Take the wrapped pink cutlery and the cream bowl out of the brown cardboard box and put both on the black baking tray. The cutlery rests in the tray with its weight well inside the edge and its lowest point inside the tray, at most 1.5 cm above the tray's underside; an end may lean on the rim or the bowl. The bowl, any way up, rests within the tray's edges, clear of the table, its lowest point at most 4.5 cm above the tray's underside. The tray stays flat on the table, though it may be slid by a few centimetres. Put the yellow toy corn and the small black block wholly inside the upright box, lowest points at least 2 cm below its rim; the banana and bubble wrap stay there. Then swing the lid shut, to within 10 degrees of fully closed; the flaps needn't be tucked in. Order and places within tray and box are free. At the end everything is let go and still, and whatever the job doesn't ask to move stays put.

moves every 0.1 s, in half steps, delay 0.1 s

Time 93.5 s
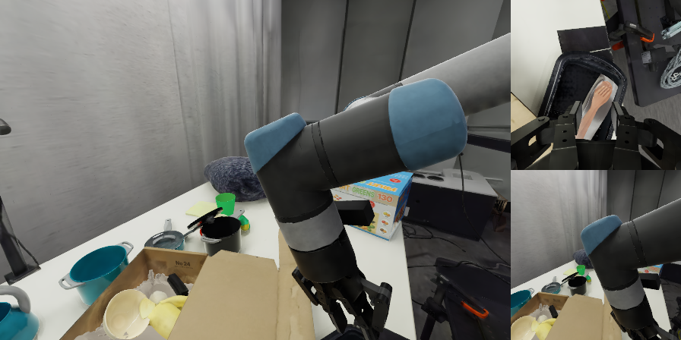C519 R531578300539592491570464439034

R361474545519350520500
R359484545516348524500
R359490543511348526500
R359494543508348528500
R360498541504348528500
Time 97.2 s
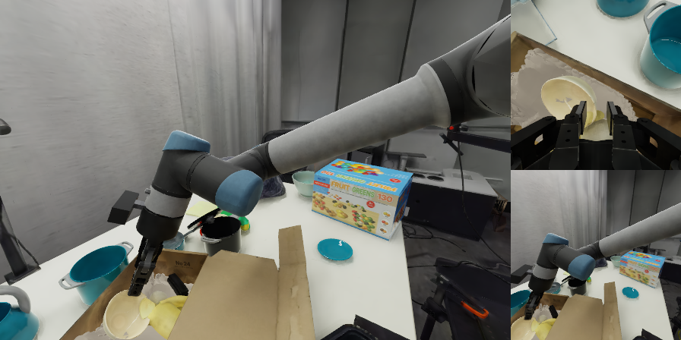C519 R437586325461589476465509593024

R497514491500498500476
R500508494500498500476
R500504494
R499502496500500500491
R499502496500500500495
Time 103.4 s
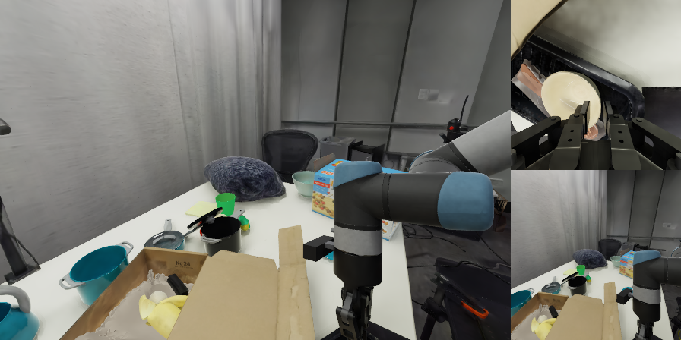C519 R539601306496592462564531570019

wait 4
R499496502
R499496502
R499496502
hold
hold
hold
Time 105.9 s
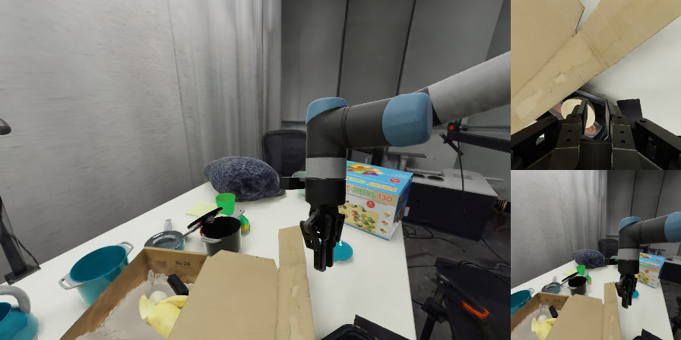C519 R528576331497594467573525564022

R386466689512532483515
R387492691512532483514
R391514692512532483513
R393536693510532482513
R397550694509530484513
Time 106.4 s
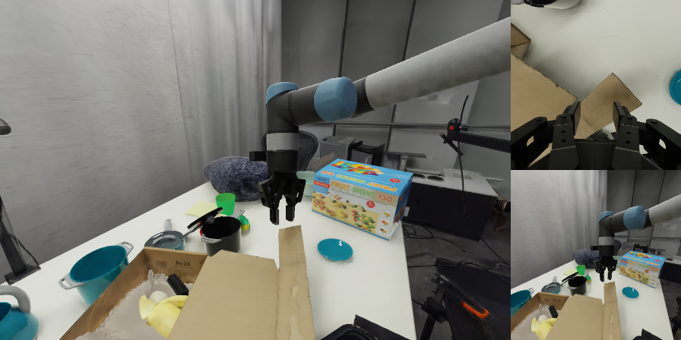C519 R511570360500597474584514552041

R397562692507528483510
R399568693507526485510
R401570685505520489500
R401572679503516490500
R412566651502510494500
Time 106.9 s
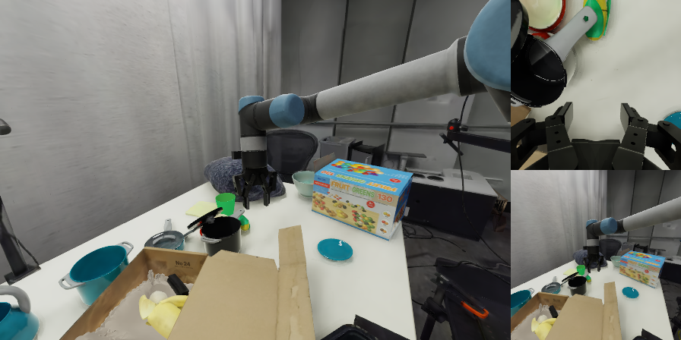C519 R495578389503597478591506541054

R422560625501506496500
R446546582
R466534550
R482524526
R492516512
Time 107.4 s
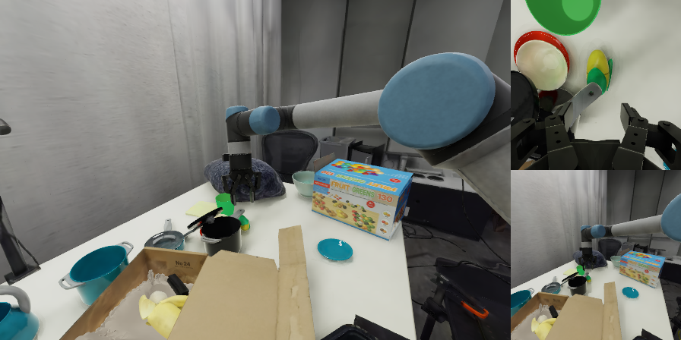C519 R485584406504598479593504538054

R496514505
R499512502
R500510500
R501508498
R501504498
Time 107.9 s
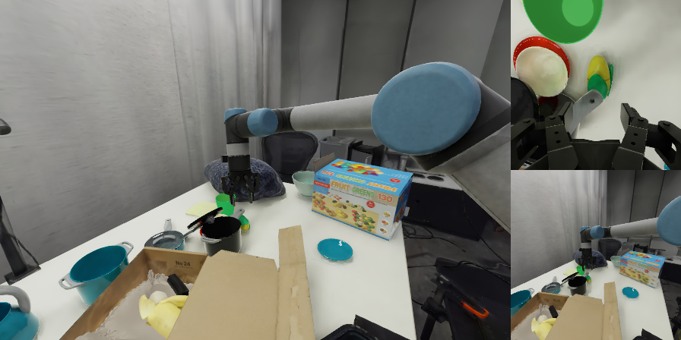C519 R484586407505598479593504537054

hold
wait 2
R494522519503498503500
R488546538505496504500
R484568552508492507500
R482584557510492507500
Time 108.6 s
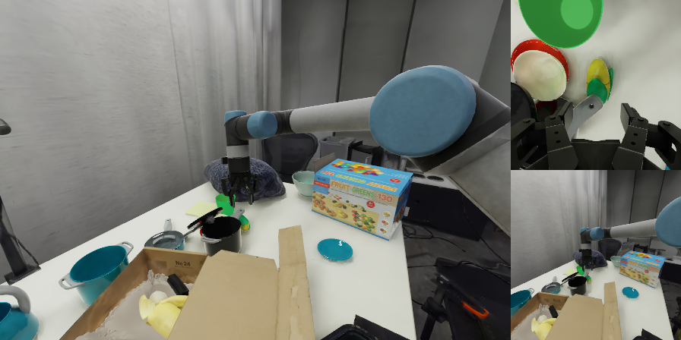C519 R483589409504598480592504538054

R486586546508492507500
R489584534506496506500
R495580517
R498576506
R500558500
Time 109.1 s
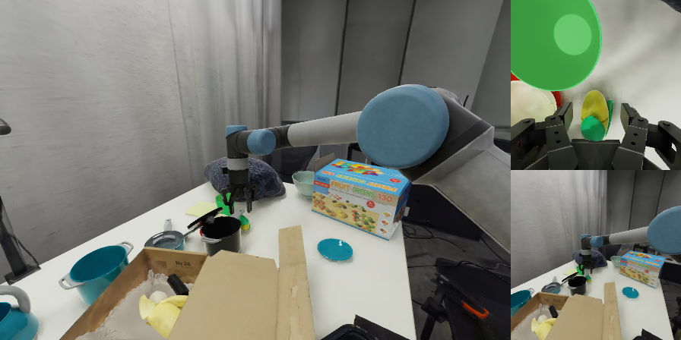C519 R481601415502599483591505541054

R501540498
R501524498500498500460
R500512500500498500460
R500506500500498500460
hold
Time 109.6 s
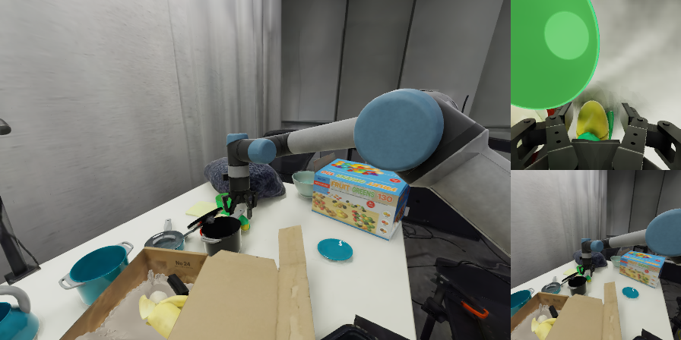C519 R481607415501599484591505541046

R500500500500500500461
R500500500500500500473
R500500500500500500473
R500500500500500500473
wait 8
R526492518
R549486538
R567472548500496500490
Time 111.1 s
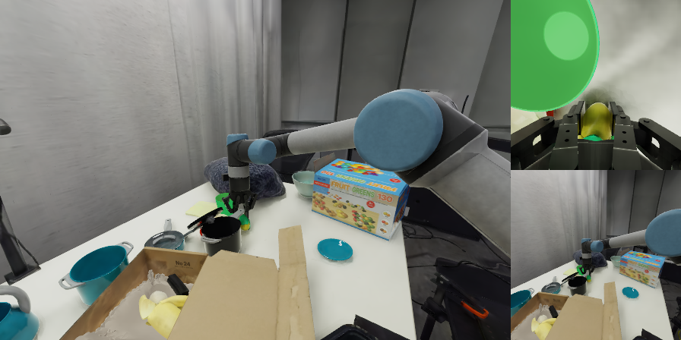C519 R482607415501599484591505542027

R578456551500494500490
R577424534502486501490
R575398515502482501490
R562374481504476501490
R549360456504470501490
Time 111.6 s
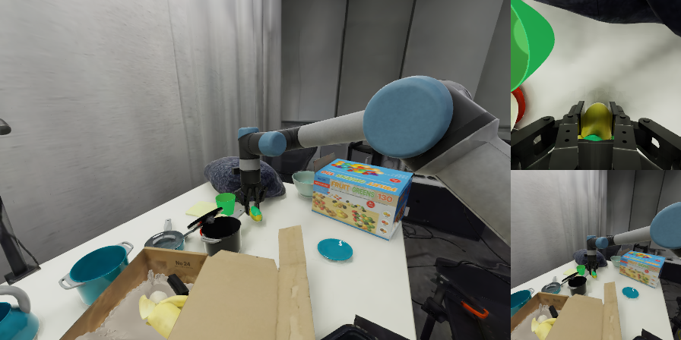C519 R493601421503599483589505546027

R525364424504466499490
R503372401504462499490
R471390368506454502490
R446406343506448502490
R424422326506442502490
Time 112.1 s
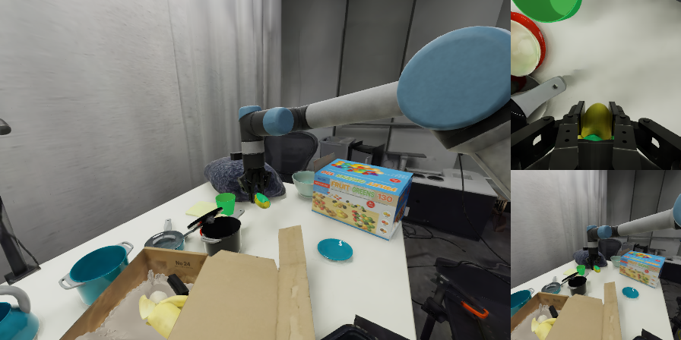C519 R496583409506599486579504561027

R411434314508438502490
R399442310508434502490
R393446308507434504490
R387450309507434504490
R382452311505434504490
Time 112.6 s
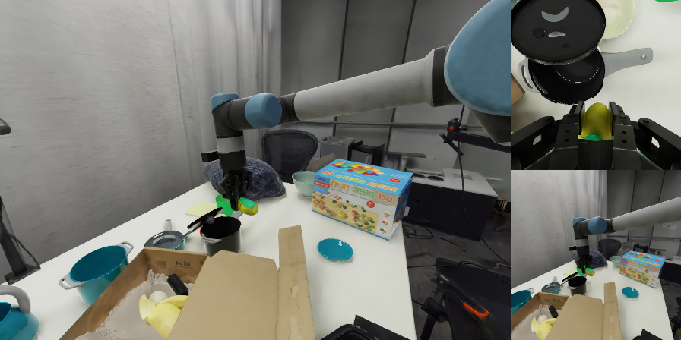C519 R482575382509599491555503583027

R378456312505438504490
R376460311505440506490
R376470311505444506490
R376478311505446506490
R376488311503452503490
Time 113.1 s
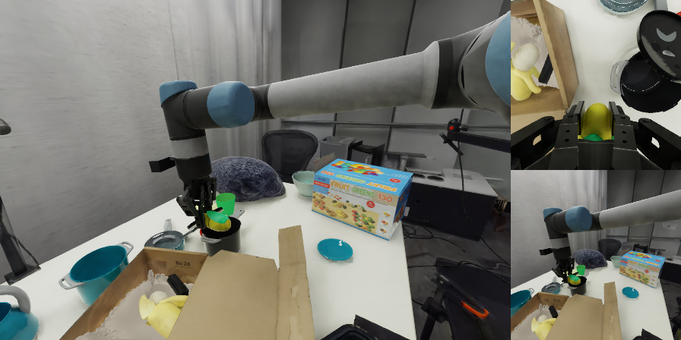C519 R464570354509599496526501597027

R376496311503456503490
R379504314503468503490
R382510319501478502490
R399510344501488502490
R415508367501494502490
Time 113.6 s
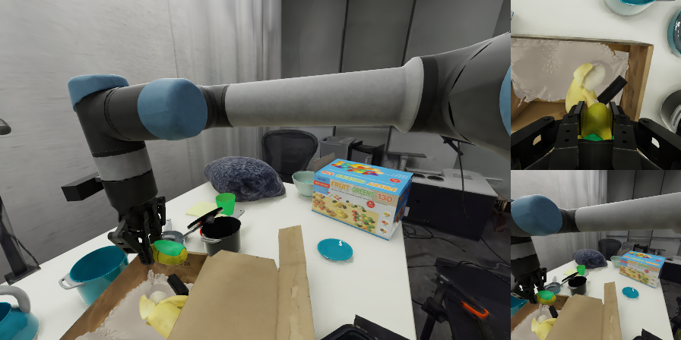C519 R446570326508600499506500600027

R442504409
R464500441
R481498467
R491496483
R494494492
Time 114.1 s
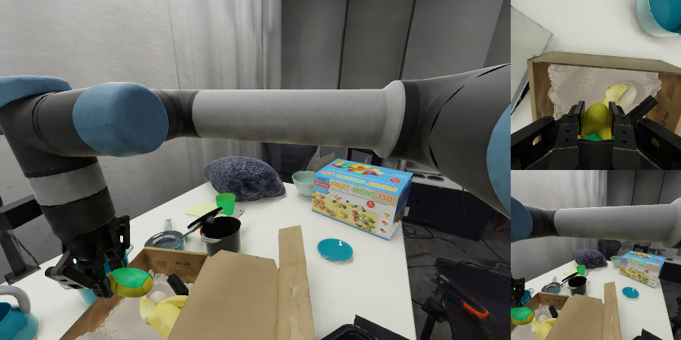C519 R437572313508600500504500600027

R495494494
R497494497
R499496498
hold
hold
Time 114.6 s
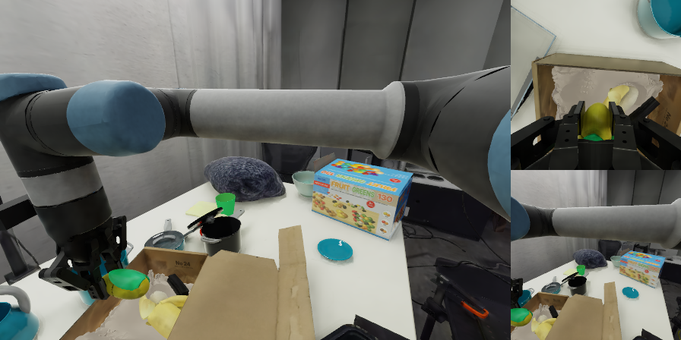C519 R437571312508600500504500600027

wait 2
R501526504500510500490
R501552509500520500490
R501576511500528500490
R502594513500534500490
R503594511500528500490
R503590509500520500490
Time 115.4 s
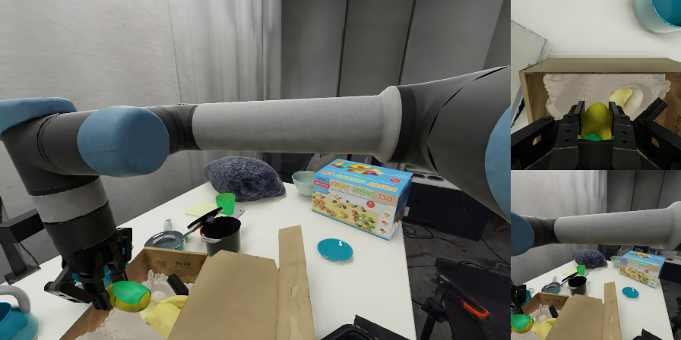C519 R437579312507600499514500599027

R502586507499512498490
R502580507499506498490
R503562505
R503544505
R503528505500502500514
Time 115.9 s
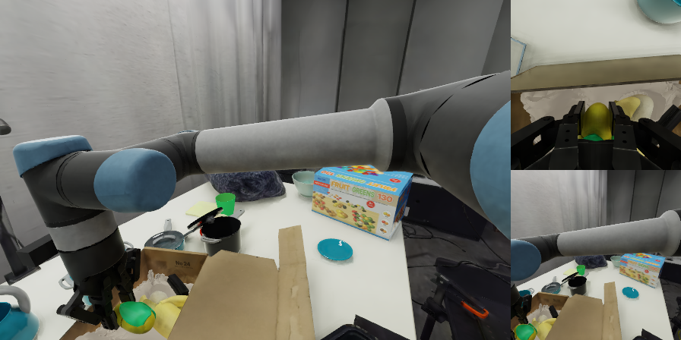C519 R437590313508600498520500598027

R503518505500502500513
R503512505500502500513
R501506504500500500513
R501502502500500500507
hold
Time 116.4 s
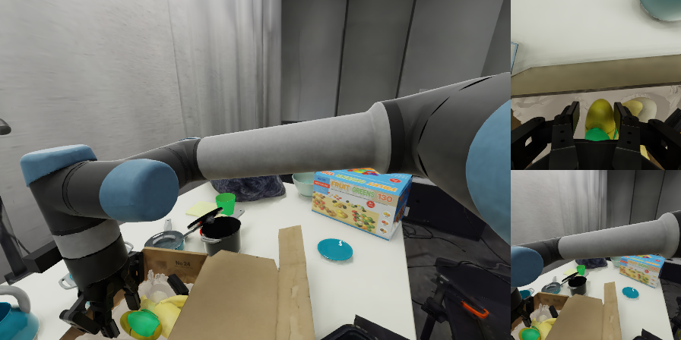C519 R437593313507600498521500598040

hold
hold
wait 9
R498466499
R498436499
R499412502
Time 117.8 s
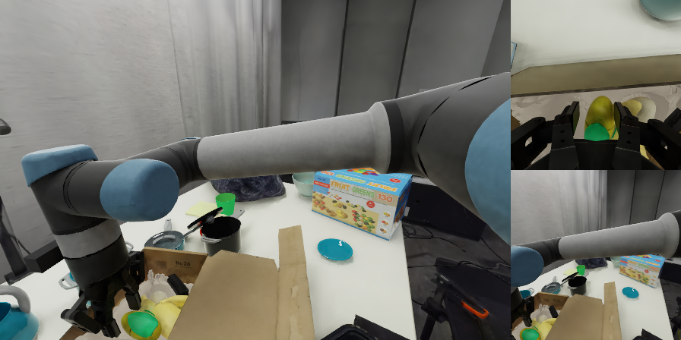C519 R437592314508600498521500598040

R501396502496500501500
R516404515488498505500
R534418527481496509500
R567432554466492517500
R598444576452488521500
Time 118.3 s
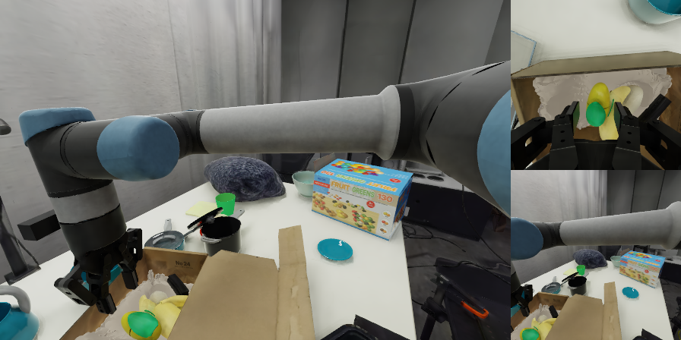C519 R439579315506600494520504598040

R625452597435486526500
R646456610422482530500
R657464617413482532500
R664470621408482533500
R666486622409482531500
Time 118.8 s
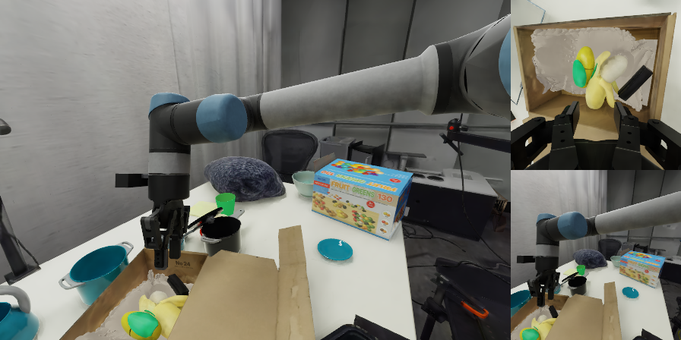C519 R455573327498594465511535593040

R667498622412484529500
R655522608423486525500
R645542593435490520500
R622558565456494514500
R603570540472498508500
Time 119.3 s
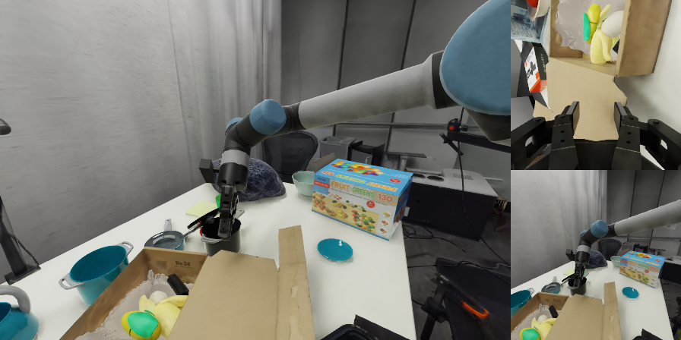C519 R481573346491567426494574567040

R571558522484500504500
R545542510491500501500
R526526504
R514514502
R508508500
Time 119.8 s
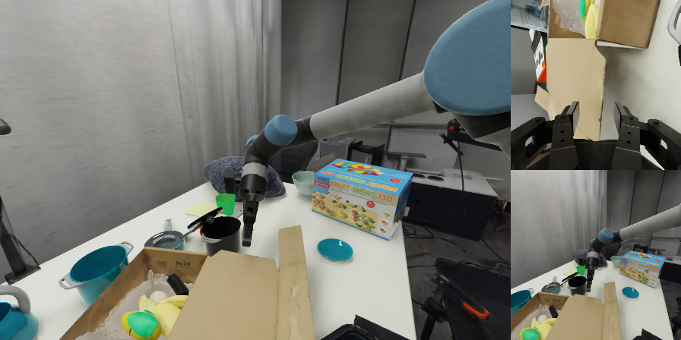C519 R491580350490559420492580560040

R504506501
R504504501
hold
hold
hold
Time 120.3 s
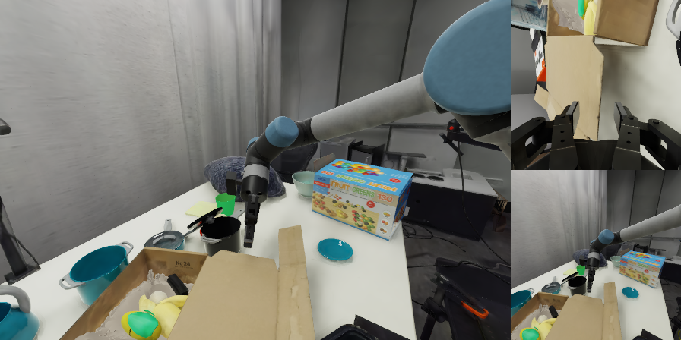C519 R492581350490559420492580560040

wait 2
R496514478500500500505
R495530456500500500505
R491538441500500500506
R489540432500500500506
R487516440494512486496
R486494452490522470500
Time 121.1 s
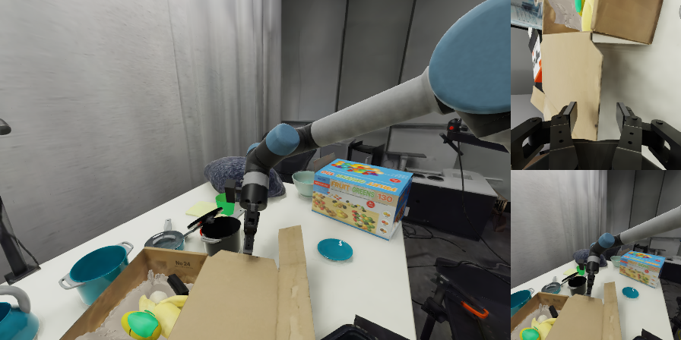C519 R491586345490559420492580559045

R481460467482540444488
R475436478474554421488
R465422491469564403486
R456416501465570389487
R445420508459570381487
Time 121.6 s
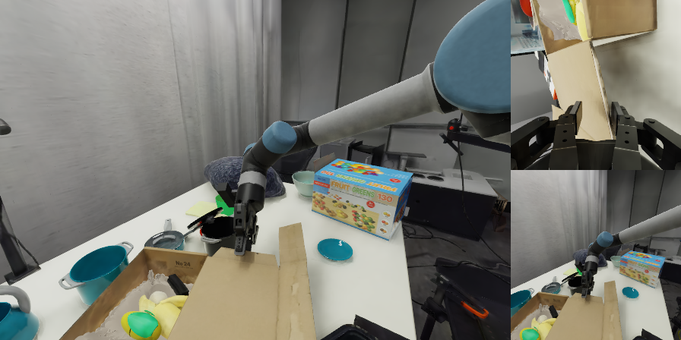C519 R488580340489554416529582549033

R438422512456570376488
R431434514456566371490
R426442515456564369490
R423458514463562367494
R421468513470562365494
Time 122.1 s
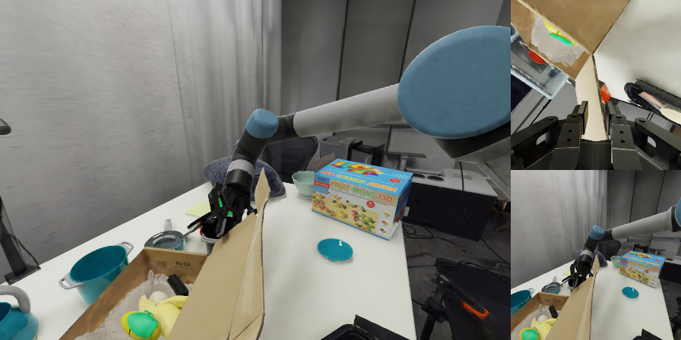C519 R480569342489541410586550512019

R417484512485562366500
R415496510498562363500
R410514508512566366507
R406528507521570369508
R405544509528576368512
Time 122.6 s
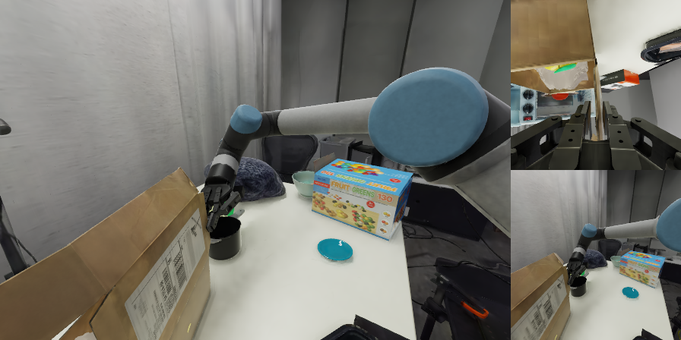C519 R468567345488543411596483479015

R405556511530582367512
R411560517530588369506
R416562522527594370505
R429554526521590383500
R443544529517584398500
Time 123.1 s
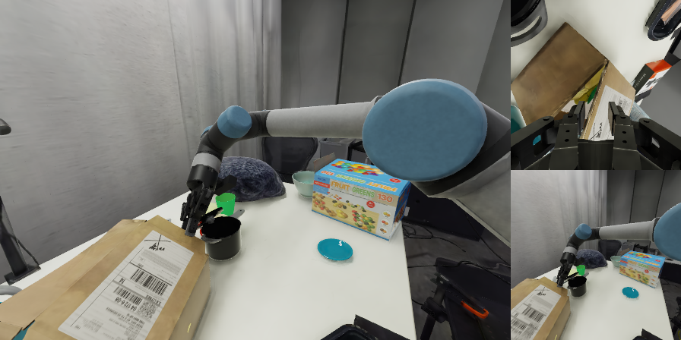C519 R457573347490561421559440446027

R458532523511564424500
R473522515506544452500
R483514507504524474500
R491508501502512488500
R494506498500506494500
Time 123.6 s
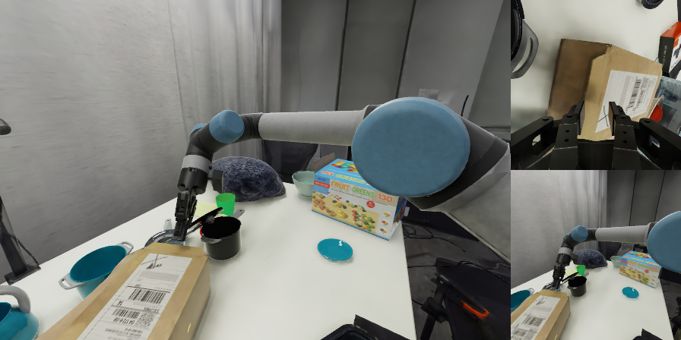C519 R451577350490569428515430430028

R497504497
R497504497
R499502498
hold
hold
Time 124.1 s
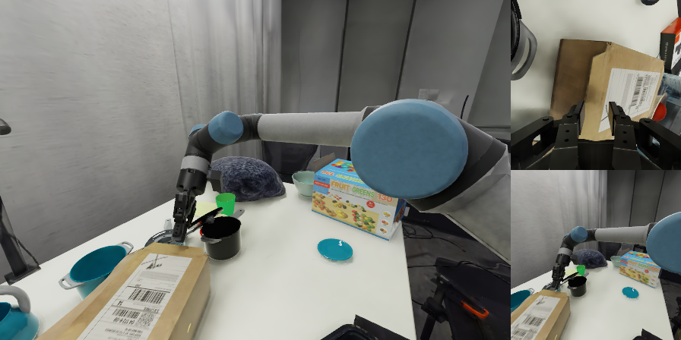C519 R450577350490569429512430430028

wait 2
R505480516
R511460533
R528432538500500500519
R545412539502500501519
R568388531502500501540
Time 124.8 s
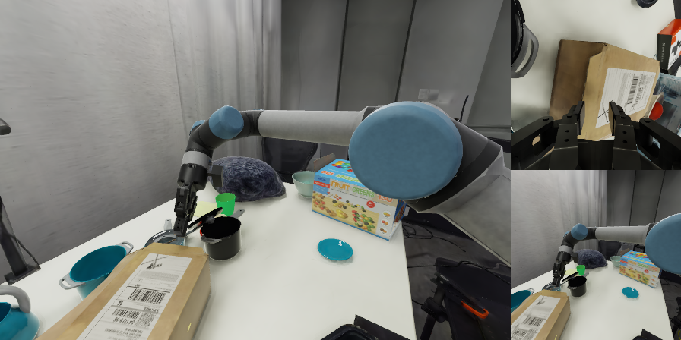C519 R452573352491569428512429430028

R587366524502500501540
R586370518502500501540
R582380513500500500537
R560412508500500500523
R540442506500500500516
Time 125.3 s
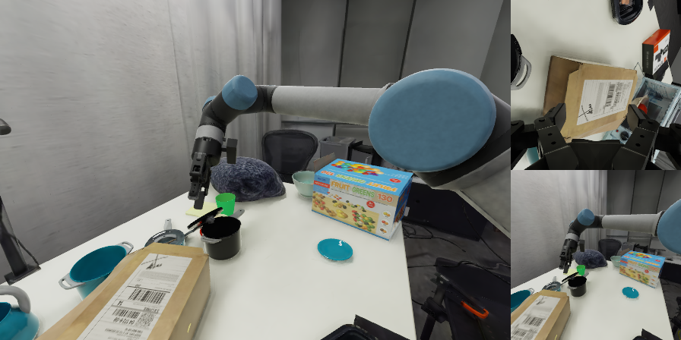C519 R462557355491569428513429430075

R524464503
R513480504
R510486503
R507490504
R505492504
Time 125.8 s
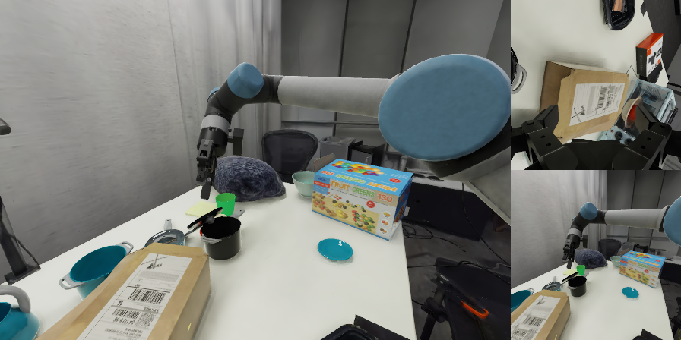C519 R466552355491569428513429431085

R503496503
hold
hold
hold
hold
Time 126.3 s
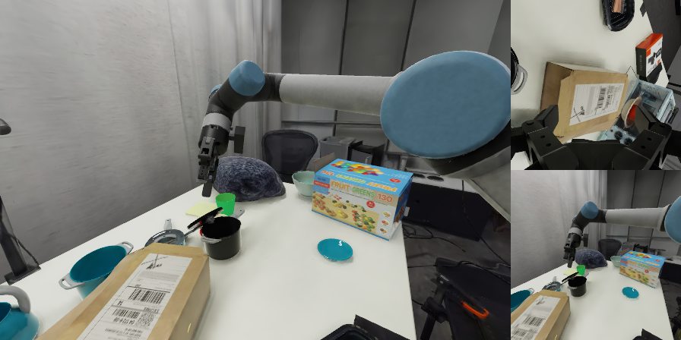C519 R467551356491569428513430430085

hold
hold
hold
hold
hold
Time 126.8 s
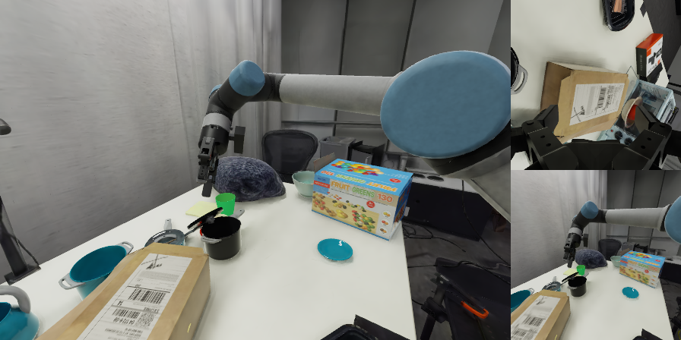C519 R466551356491569429513430430085

hold
hold
hold
hold
hold
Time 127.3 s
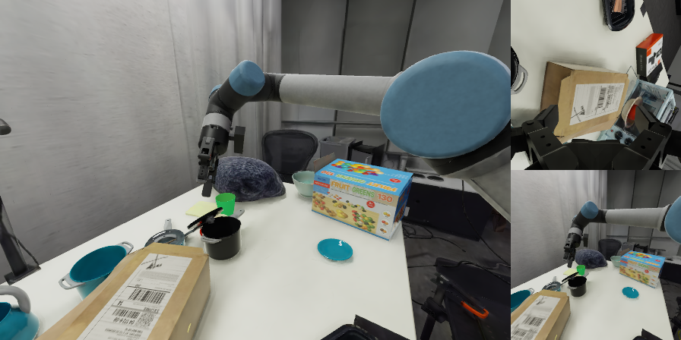C519 R466551356491569429513430430085

done
